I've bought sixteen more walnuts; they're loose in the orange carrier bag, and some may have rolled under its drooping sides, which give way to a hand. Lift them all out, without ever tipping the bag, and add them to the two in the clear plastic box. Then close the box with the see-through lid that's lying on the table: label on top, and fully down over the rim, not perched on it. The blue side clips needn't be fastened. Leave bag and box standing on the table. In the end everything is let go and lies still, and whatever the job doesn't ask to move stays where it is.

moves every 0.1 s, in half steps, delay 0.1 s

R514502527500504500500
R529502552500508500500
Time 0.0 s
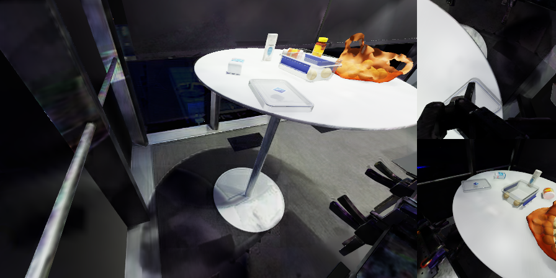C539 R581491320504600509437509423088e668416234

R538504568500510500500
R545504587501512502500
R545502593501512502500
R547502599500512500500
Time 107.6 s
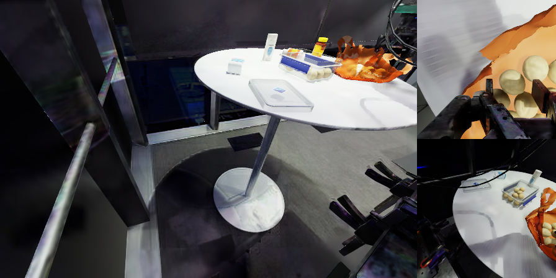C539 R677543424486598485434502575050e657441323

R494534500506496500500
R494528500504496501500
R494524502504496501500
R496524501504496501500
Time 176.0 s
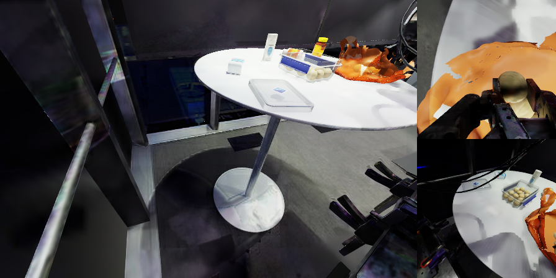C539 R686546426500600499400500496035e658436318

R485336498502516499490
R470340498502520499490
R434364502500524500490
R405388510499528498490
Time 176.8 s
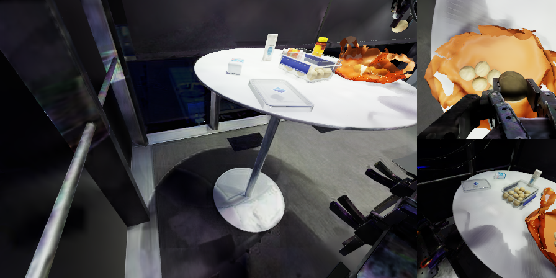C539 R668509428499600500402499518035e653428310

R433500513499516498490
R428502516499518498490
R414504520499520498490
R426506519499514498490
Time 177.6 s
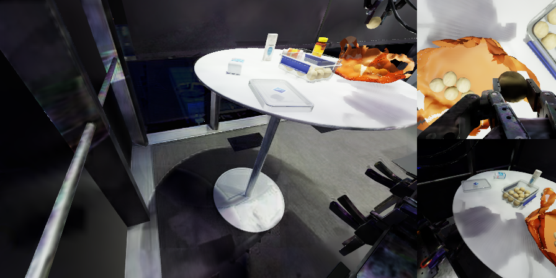C539 R646508431500600500406500535035e646429311

R419508523500516500490
R413508524500516500490
R403508525501518502490
R419510523501514502490
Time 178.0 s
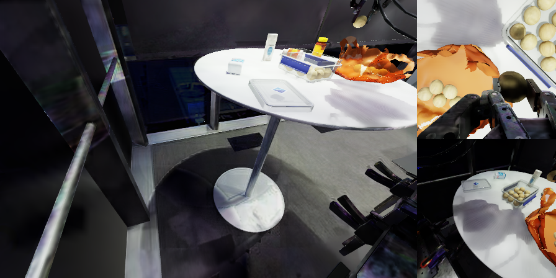C539 R635508432501600500410501544035e642431313

R415516522499514502490
R413520523499514502490
R401524526499516502490
R417522523499512502490
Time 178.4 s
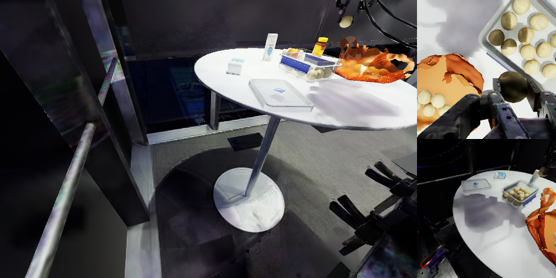C539 R624508434501600500414501551035e638434315

R421542522501512504490
R427558521501512504490
R425574521501514504490
R436562522502512506490
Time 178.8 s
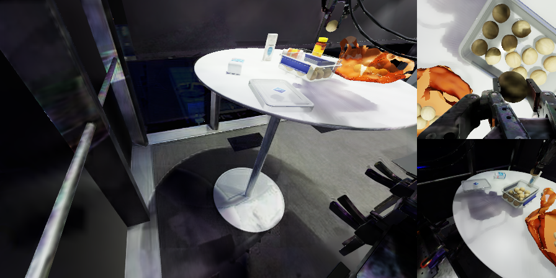C539 R614513435503600499417503556035e634438318

R448572523504508505490
R460582522504506507490
R466590520504506507490
R471582514502506508490
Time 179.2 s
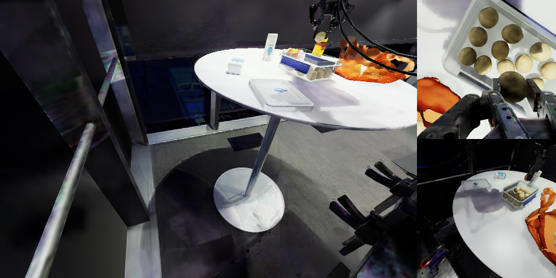C539 R609523437504600499420504560035e632442321

R473576508502504508490
R474566505503502510490
R474558503503500510490
R476552503503500510490
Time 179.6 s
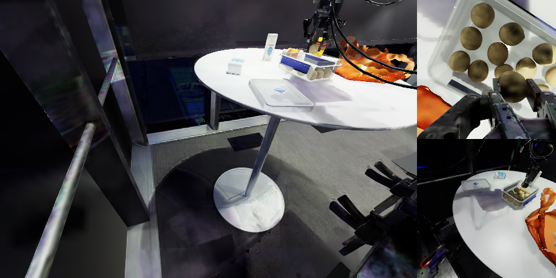C539 R609533438504600498421504562035e631445323

R478546502503500510490
R478540502504500507490
R478536502504500507490
R477534500502500508490
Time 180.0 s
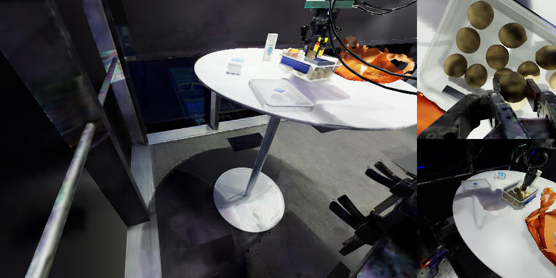C539 R609538438504600498421504562035e630447324

R477534500502500508490
R478534502502500508490
R478530502504500507490
R478524502505500509490
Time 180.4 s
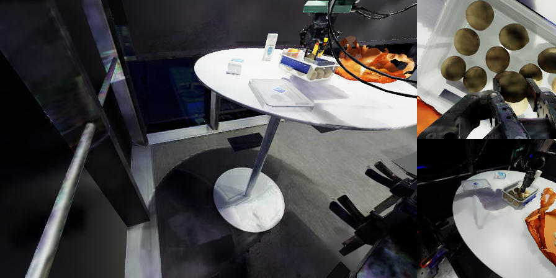C539 R609541438504600498421504562035e630447324

R480518502503500510490
R479514500502500508490
R479512500502500508490
R479512500502500508490
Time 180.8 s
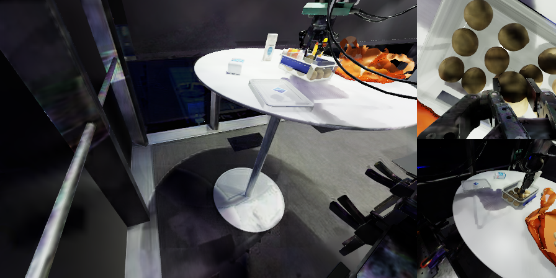C539 R608542438503600499421503562035e630448324

R484512500502500508490
R489510499
R496506499
hold
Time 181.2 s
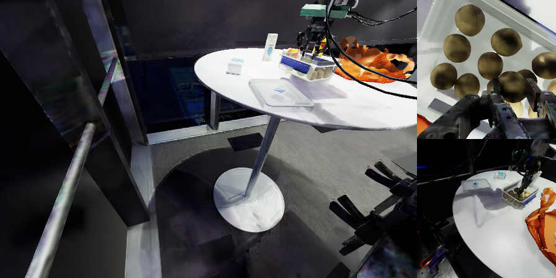C539 R606543438500600500422500563035e630448324

hold
hold
R500496500
R502496499
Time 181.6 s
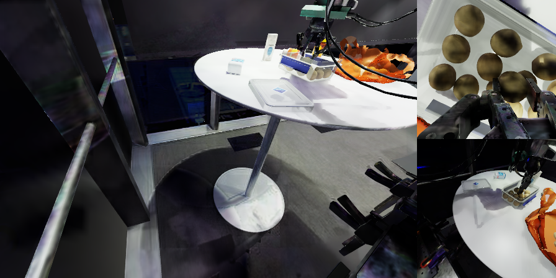C539 R606544438500600500422500562035e630448324

R502496499
R502496499
R502496499
R502496499
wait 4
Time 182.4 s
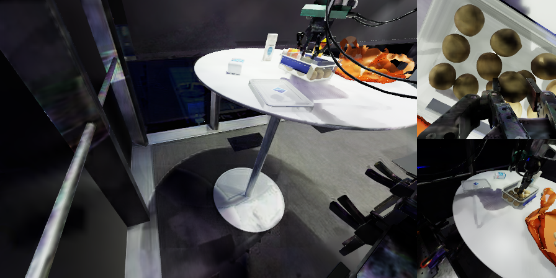C539 R606543438500600500421500562035e630447324

hold
hold
R501500498499500498515
R501500498499500498515
R501500498499500498515
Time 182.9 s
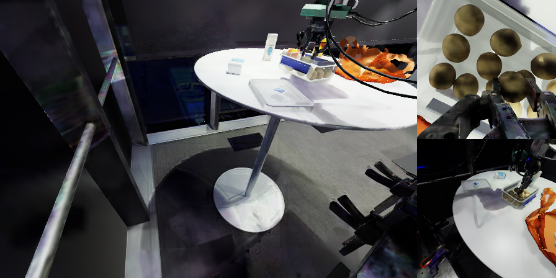C539 R606543438499600500421500562038e630447324

R501500498499500498509
hold
hold
hold
